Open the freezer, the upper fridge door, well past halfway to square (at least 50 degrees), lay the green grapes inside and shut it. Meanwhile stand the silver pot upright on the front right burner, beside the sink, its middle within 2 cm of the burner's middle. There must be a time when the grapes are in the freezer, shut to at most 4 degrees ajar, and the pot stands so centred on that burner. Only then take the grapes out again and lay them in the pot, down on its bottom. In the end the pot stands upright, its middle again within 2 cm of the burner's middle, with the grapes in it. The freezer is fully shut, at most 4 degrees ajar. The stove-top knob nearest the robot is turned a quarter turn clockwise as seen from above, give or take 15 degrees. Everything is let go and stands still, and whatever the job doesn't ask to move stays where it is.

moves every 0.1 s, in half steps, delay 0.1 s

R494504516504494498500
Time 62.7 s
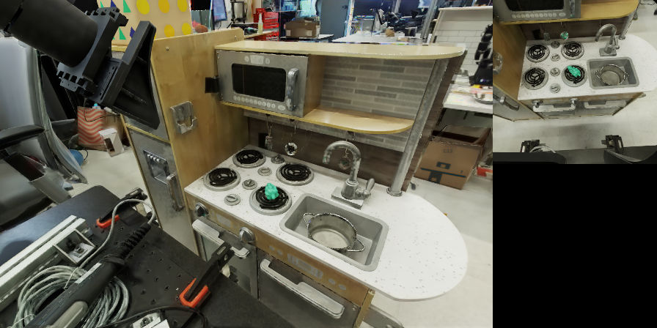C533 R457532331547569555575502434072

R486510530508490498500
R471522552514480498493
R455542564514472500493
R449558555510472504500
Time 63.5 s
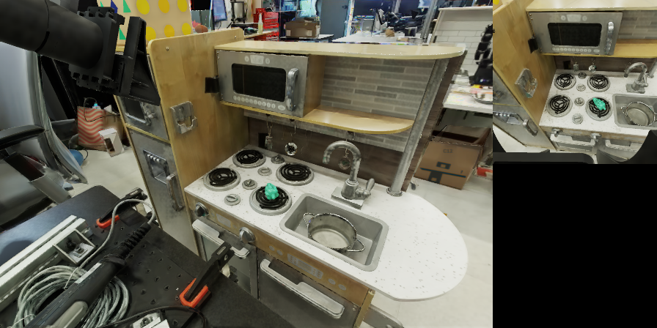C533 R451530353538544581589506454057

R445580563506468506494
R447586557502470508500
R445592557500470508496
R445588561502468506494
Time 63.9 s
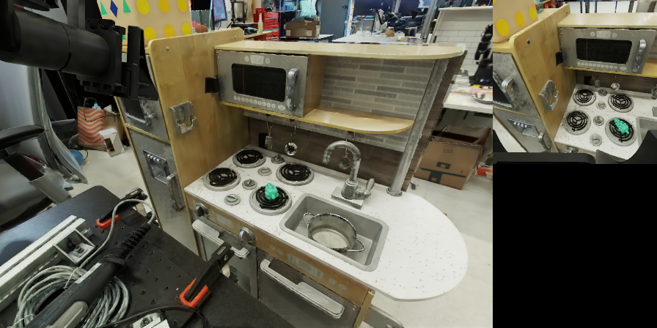C533 R447533363529535589594508467048

R447586555502470504500
R445590553500468504496
R443592555502468502493
R445590551500468502500
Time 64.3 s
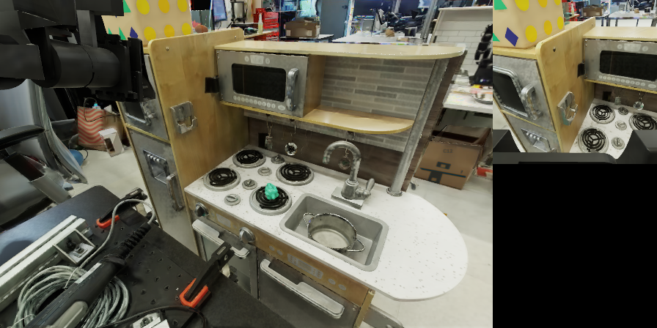C533 R441535376517522596598507481037

R443596551498468502496
R443594553502466502494
R445590549500468500500
R443590551500468500500
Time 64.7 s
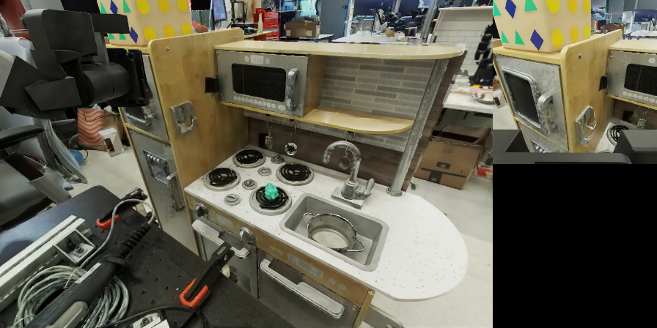C533 R435541387503512599600505496037

R447578551502470498500
R451566551504470498500
R464548538502478500500
R468538532502480498500
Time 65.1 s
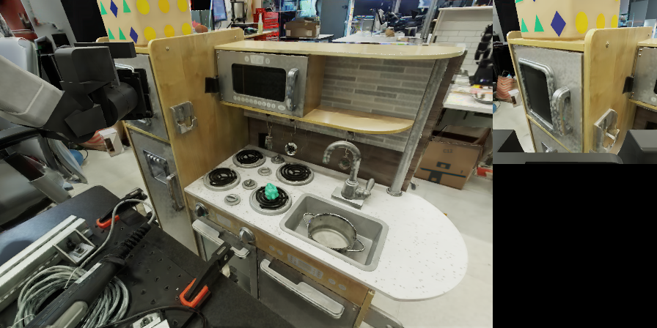C533 R430548395491506599600503509037

R470536530502482498500
R470540530500482500500
R472544524498484500500
R476542520498486500500
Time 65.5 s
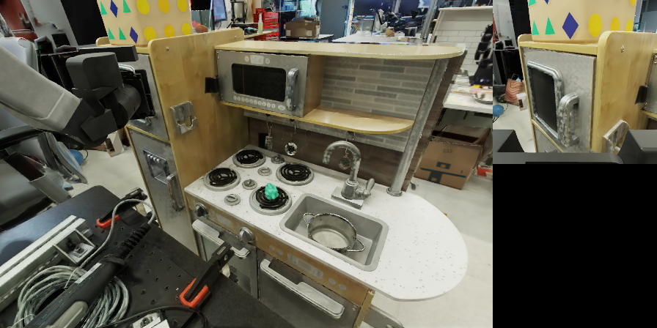C533 R427549400484501599599501516037

R478538516498488500500
R478540516496490500500
R478540516496490500500
R478540516496490500500
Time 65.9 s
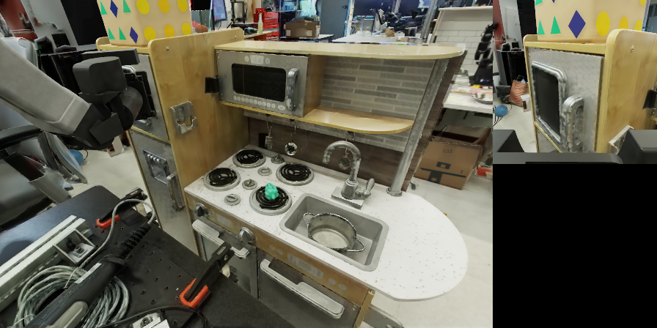C533 R426549403481499598598499519037

R482540510496492502500
R484538506494492502500
R486538502492494502500
R486536502492494502500
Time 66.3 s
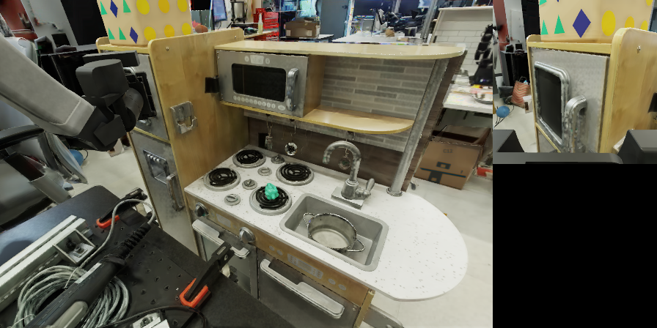C533 R425550404479497598598498521037

R488536502492496502500
R488536502492496502500
R490532500494496502500
R492522500
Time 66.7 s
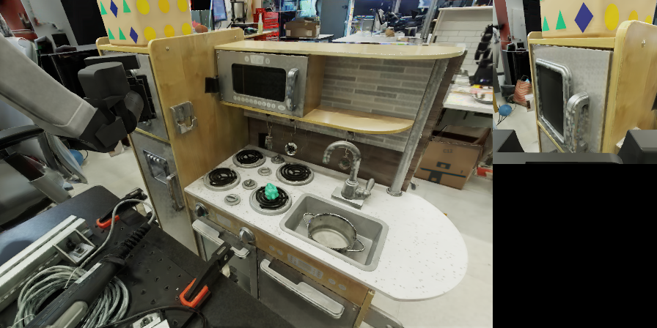C533 R424553404478499597597500522037

R496512498
R498504498
hold
hold
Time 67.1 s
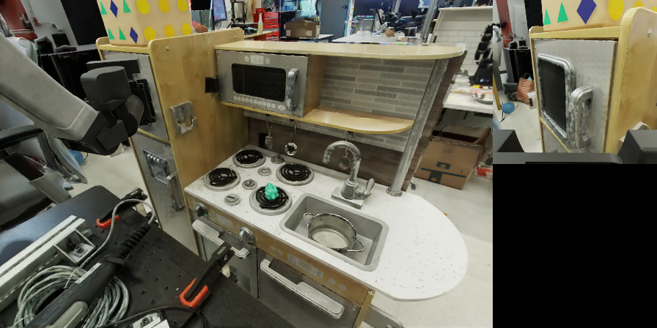C533 R423554405476500597597500524037

R496502512
R492502524
R490498540
R494496546
R500494536
R506498530
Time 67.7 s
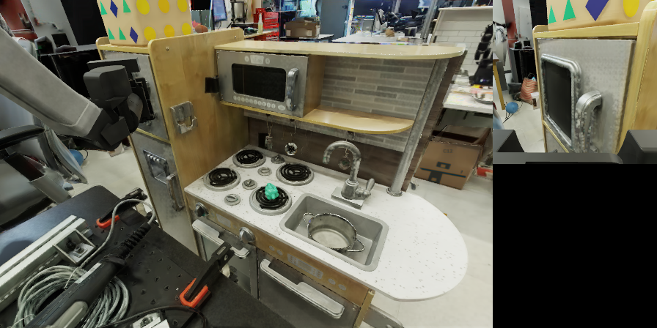C533 R420554410473500596596500527037

R508498528498506500500
R506500528498506500500
R506498526500506500500
R506498522500506500500
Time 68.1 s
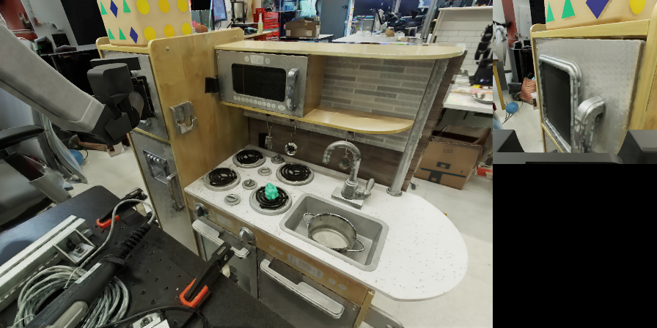C533 R420554414474500597597500526037

R504498522
R500500522
R496498524
R494498520
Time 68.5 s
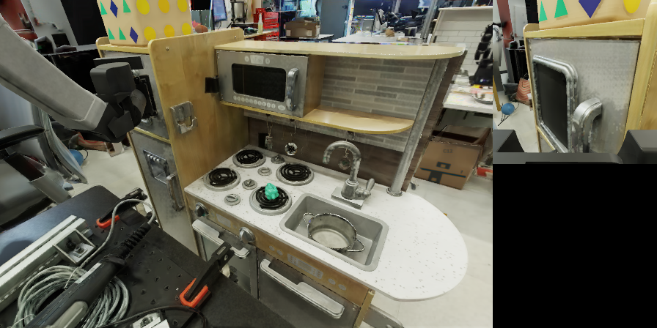C533 R421554416476500597597500524037

R494498512
R496500508
R496500506
R498500504
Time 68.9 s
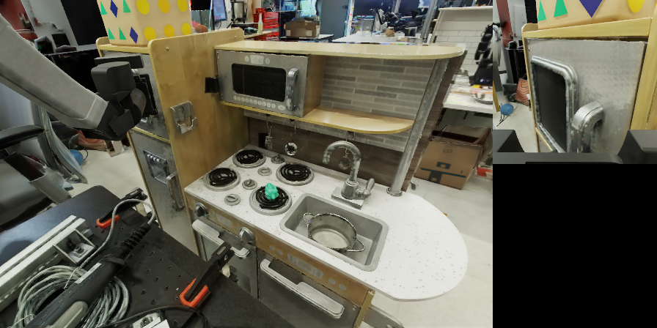C533 R420554417476500597597500524037

hold
hold
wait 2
R486498490500506502500
R472494482500512502500
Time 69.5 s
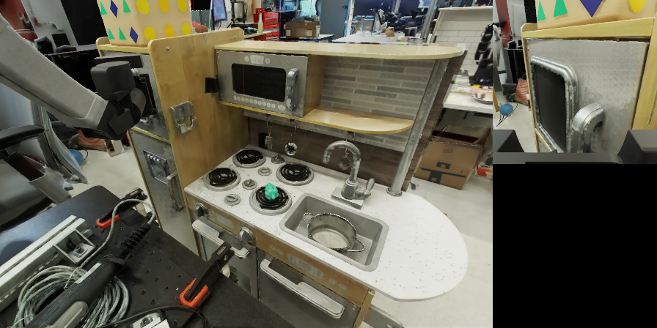C533 R420554418477500597597500523037

R450494465500524502500
R431490447500532502500
R441480451502530502500
R442474455504536502500
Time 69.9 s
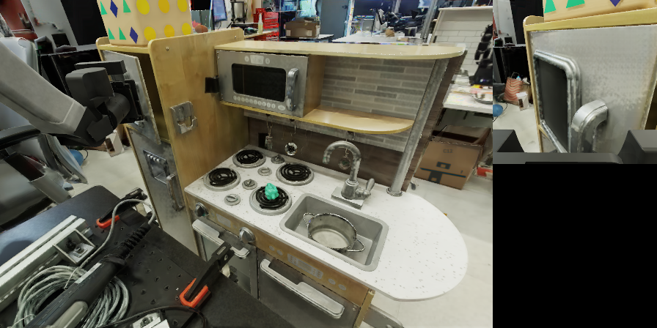C533 R409557413489503599599500511037

R448472457506542502500
R458472462506538502500
R456472464506536504500
R458472466506538504500
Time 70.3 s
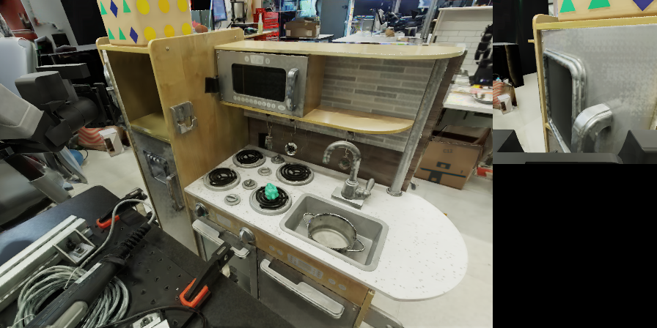C533 R399557409508503600600499492037

R464470458506534504500
R473468450506526504500
R503470428506518504500
R529470412506514504500
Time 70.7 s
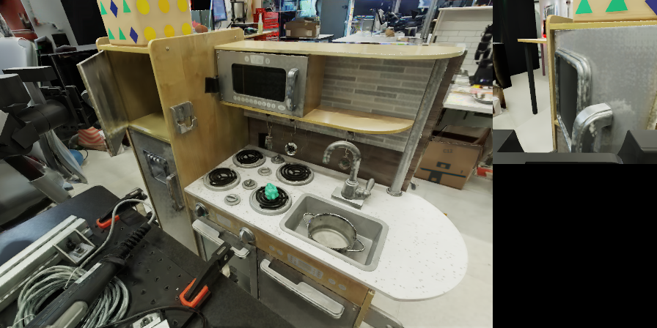C533 R389556404515503599599498485037

R549476407506504502489
R557484411506496502489
R553488427504492502500
R567492449502482500493
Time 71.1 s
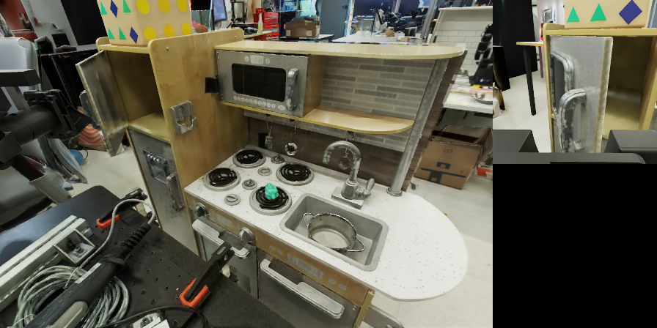C533 R395556391515502599599499485026

R568488465504472500490
R576484483506462500486
R572484497504454500494
R546484500504458500500
